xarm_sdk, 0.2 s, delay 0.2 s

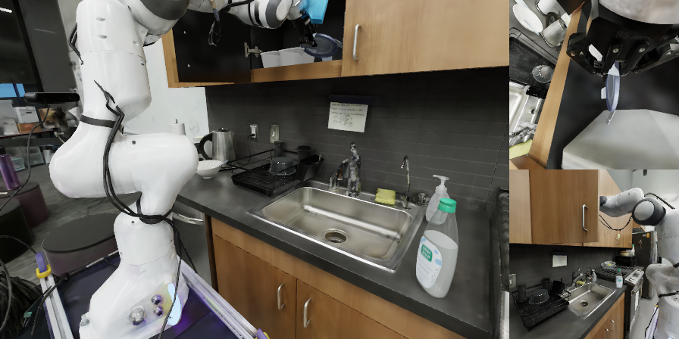R 774 80 767, 86 11 -49, 49 5 87, 22. Camera -157 -500 597, 67 68 -31, 70 -71 -4
arm.set_servo_cartesian([773.7, 79.5, 766.6, 119.7, -0.6, 96.8])
arm.set_gripper_position(209)

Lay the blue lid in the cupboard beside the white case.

arm.set_servo_cartesian([779.0, 70.2, 757.9, 120.2, -0.6, 96.1])
arm.set_gripper_position(0)
